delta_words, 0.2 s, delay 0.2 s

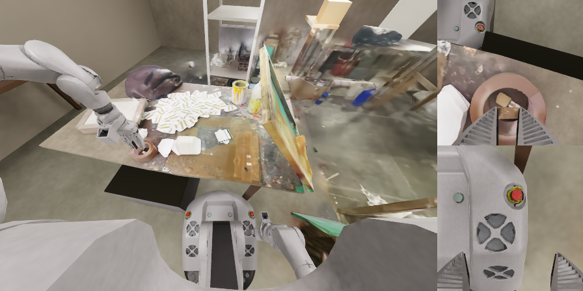R 253 939 -8, 0 100 4, 100 0 0, 119. L -408 535 357, 0 100 -1, -100 0 -7, 27. Base. Head 0 55. Camera 609, 1 82 57, 100 -1 0

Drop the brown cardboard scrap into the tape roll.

R right 0 tipaway 0 L down 14 away 1 close 5 B500500500 E500500
